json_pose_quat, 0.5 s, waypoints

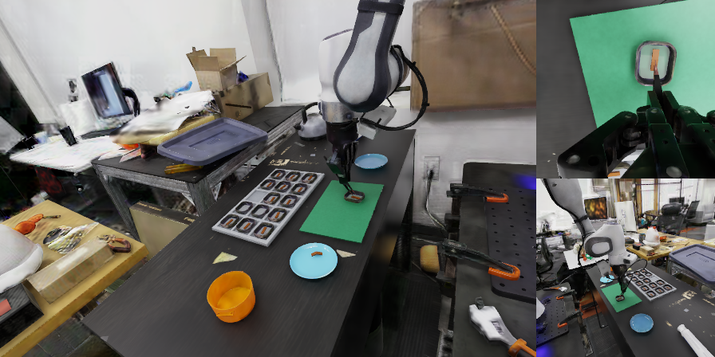R 450 -88 62, 4 0 -100, 14 99 1, 10. Camera 225 530 450, 54 -70 -47, -84 -50 -22
{"arm": {"position": [0.450, -0.088, 0.062], "rotation": [0.021, 0.068, 0.997, 0.004], "gripper": 0.010}}

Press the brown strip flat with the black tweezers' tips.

{"arm": {"position": [0.442, -0.091, 0.055], "rotation": [0.017, 0.159, 0.987, 0.003], "gripper": 0.000}}
